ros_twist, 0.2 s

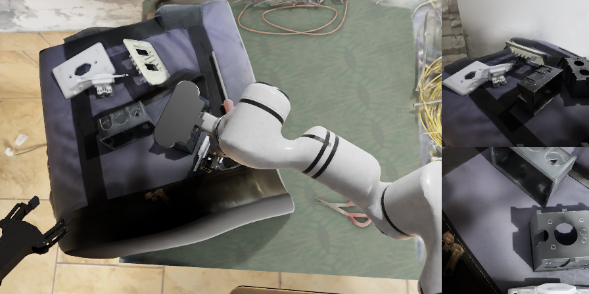R 368 156 394, 13 33 -94, 93 -37 0, 52. L 238 418 473, 75 -31 -58, -38 -92 0, 62. Camera 156 0 1202, 25 17 -95, 4 -99 -16

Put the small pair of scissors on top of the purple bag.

right_twist: {linear: {x: -0.015, y: -0.031, z: 0.136}, angular: {x: 0.00, y: 0.00, z: 0.00}}
right_gripper: {position: 0.053}
left_twist: {linear: {x: 0.000, y: 0.000, z: 0.000}, angular: {x: 0.00, y: 0.00, z: 0.00}}
left_gripper: {position: 0.062}
